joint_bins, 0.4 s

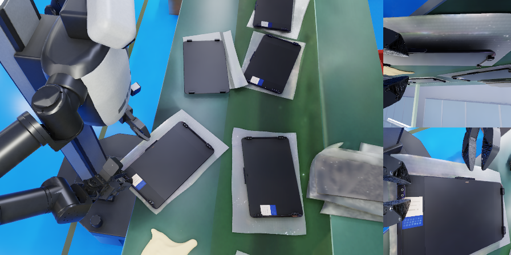R joints 81 -55 -11 -139 -15 12 16, 88 -178 44, 27 60 -75, 81 -56 -15, 25. L joints 58 19 -30 -116 74 -8 -20, 133 -11 72, 79 -54 -27, 23 -15 96, 33. Camera 404 -660 1242, -7 52 -85, 99 14 0

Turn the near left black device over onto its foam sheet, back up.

132 125 102 124 96 139 153 0 127 130 125 127 129 126 129 89
